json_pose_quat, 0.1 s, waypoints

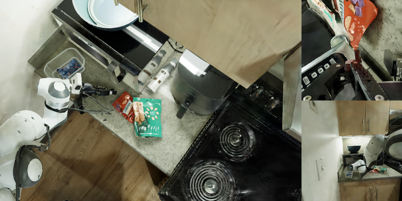R 711 -162 37, 12 -89 -43, 39 45 -81, 39. Camera 336 -369 1373, 25 1 -97, 7 -100 0
{"arm": {"position": [0.711, -0.162, 0.037], "rotation": [0.157, 0.136, 0.836, -0.508], "gripper": 0.039}}

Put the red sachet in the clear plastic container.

{"arm": {"position": [0.707, -0.170, 0.037], "rotation": [0.156, 0.132, 0.841, -0.501], "gripper": 0.038}}
